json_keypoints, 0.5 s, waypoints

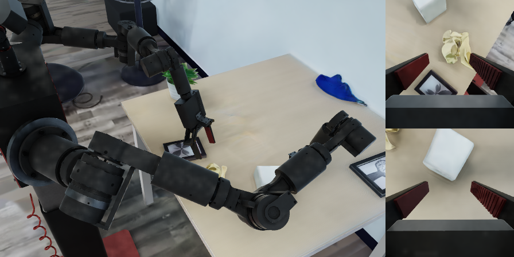R 618 -401 86, 0 25 -97, 100 2 1, 86. L 431 -166 127, 18 -32 -93, -87 -50 1, 84. Camera -9 -903 985, 35 66 -66, 89 -46 0
{"right": {"points": [617.9, -430.3, 202.1, 565.2, -401.6, 85.5, 670.7, -399.5, 86.1]}, "left": {"points": [409.1, -127.1, 238.9, 385.5, -192.0, 127.8, 476.1, -139.9, 127.2]}}

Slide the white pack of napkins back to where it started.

{"right": {"points": [611.3, -389.5, 148.2, 558.9, -360.2, 31.7, 664.5, -360.0, 32.1]}, "left": {"points": [400.2, 55.2, 233.8, 367.1, -4.2, 123.3, 460.8, 26.4, 122.7]}}
